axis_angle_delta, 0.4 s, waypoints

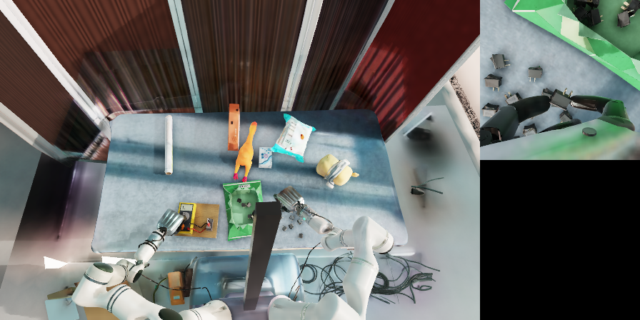R 441 -172 73, -1 22 -98, 82 56 12, 21, tips 4 97 111, -8 118 141, -16 79 91, -33 80 78, -49 78 65. L 376 281 40, -3 -27 -96, 92 -39 9, 0, tips -14 100 106, 5 105 143, 11 79 90, 26 80 78, 42 87 67. Camera 51 23 1303, 45 -2 -89, -5 -100 -1

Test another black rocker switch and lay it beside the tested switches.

right position: 2.4 -11.1 -2.0; rotation: -0.84 0.28 -0.46 7.7; gripper: 0.0; thumb: 0.0 0.0 0.0
left position: 0.0 0.0 -0.1; rotation: 0.51 -0.58 -0.63 0.1; thumb: 0.0 0.0 0.2; index: 0.0 -0.2 -0.1
